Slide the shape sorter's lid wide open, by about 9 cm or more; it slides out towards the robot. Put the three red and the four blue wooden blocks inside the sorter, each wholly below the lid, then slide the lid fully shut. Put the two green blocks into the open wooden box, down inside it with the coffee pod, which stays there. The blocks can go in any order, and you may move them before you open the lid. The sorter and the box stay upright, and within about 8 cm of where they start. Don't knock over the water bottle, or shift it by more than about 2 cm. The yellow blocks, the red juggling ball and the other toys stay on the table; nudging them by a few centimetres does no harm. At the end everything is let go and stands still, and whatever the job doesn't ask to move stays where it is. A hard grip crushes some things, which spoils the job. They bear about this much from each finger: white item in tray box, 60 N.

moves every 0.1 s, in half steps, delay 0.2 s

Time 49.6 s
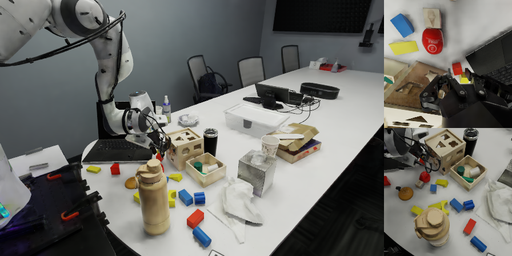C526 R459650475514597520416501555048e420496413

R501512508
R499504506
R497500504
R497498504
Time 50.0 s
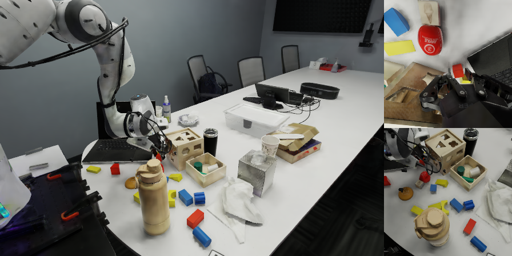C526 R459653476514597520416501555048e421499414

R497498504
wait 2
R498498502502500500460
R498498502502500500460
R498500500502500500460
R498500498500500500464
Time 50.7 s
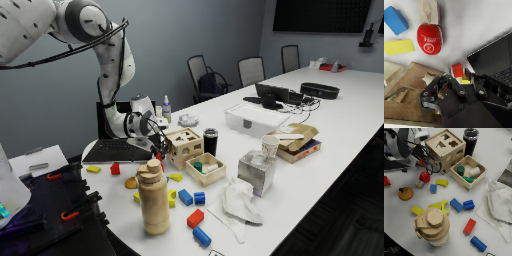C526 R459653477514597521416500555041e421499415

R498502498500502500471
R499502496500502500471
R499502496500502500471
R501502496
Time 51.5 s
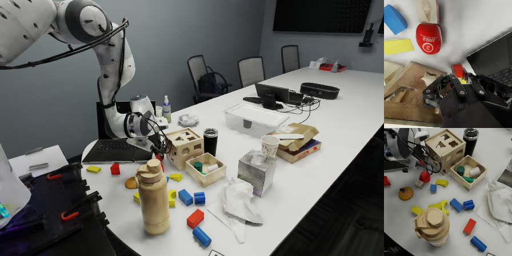C526 R459653477514597522416500554029e421499415

R498500498
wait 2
R497488495
R495474493
R490442484
R485410478
R479376475
R475352474
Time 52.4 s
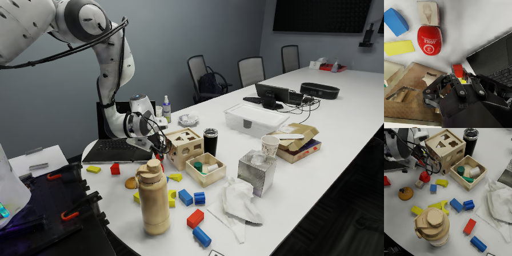C526 R459652476514597522416500555029e420497414

R447356458498518502490
R420370440496536501490
R401414431493554503490
R390450434494566501490
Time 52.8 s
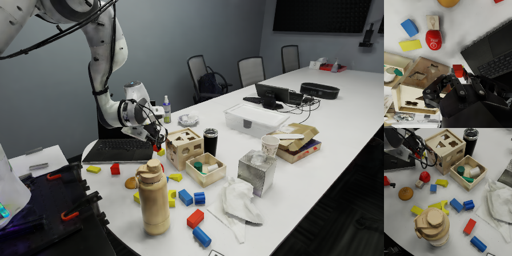C526 R456636474516596523418499558029e415485410

R400486447498550502490
R417510458500530500490
R443534464502514500490
R467554465502508500490
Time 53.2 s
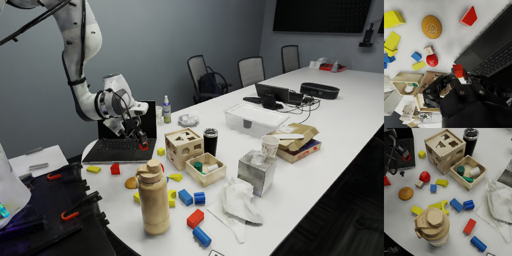C526 R441630466520597516436501577029e398475413

R480568473
R484576482
R491570495
R495562505
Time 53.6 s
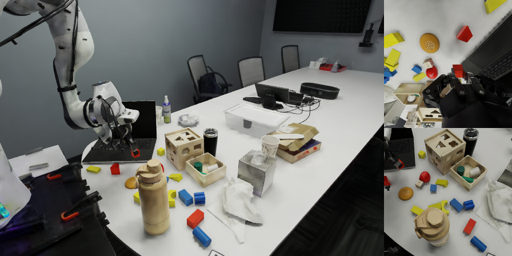C526 R433637460520597515439500580029e392479418

R502554514
R505550519
R505546519
R505544519
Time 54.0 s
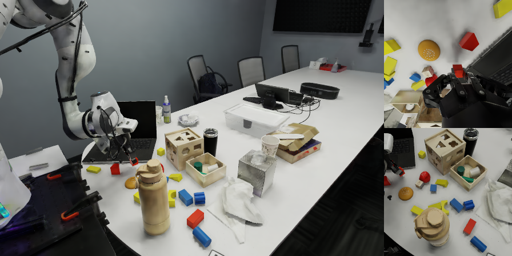C526 R432646457520597515440500580029e391487424

R500534516
R496522514
R494514511
R494508511
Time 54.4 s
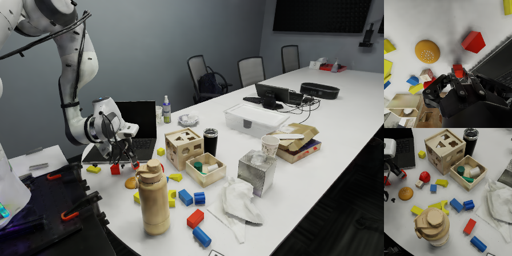C526 R433651457521597515440501580029e391492426

R496504514
R496504514
R496504514502502500519
R496504514502502500519
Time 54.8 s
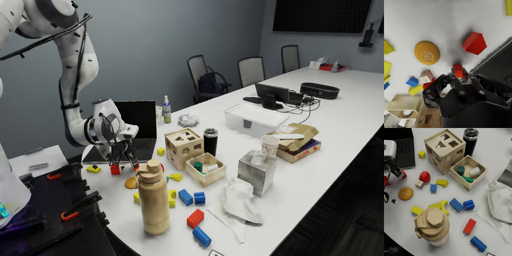C526 R432652457521597515439501580029e391493427

R496504512500500500519
R499502508500498500513
R502502502498498500505
R504502499
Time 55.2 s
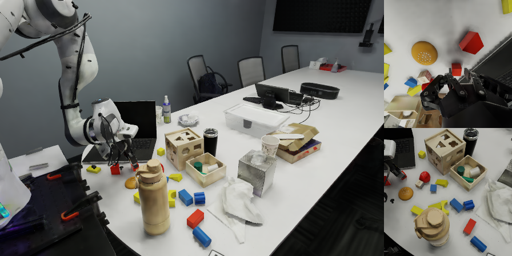C526 R432652458521597516441500581045e391493427

R503502496
R503500496
hold
hold
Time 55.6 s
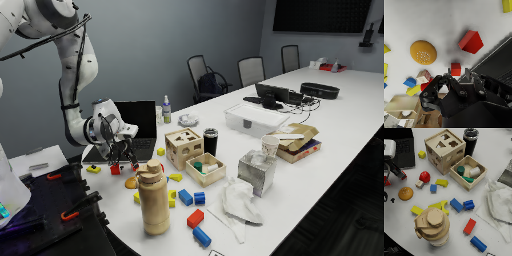C526 R432652459521597516440500580048e391493427

hold
R495486491
R490472486
R484438482
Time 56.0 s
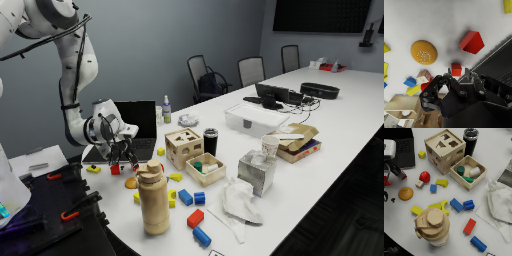C526 R432652458521597515440500580048e391493427

R477406477
R490382484500502502460
R507368491497502504460
R553370512493504509460
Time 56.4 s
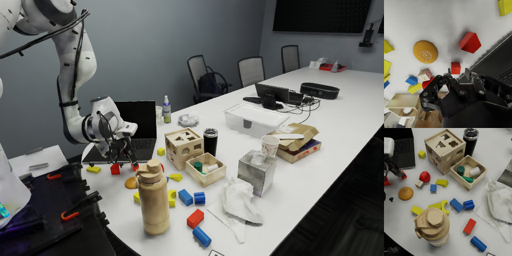C526 R431648458521597516440500580046e391489425

R595378530492506513464
R630386549492506515473
R659390561492506515482
R662400565492506515491
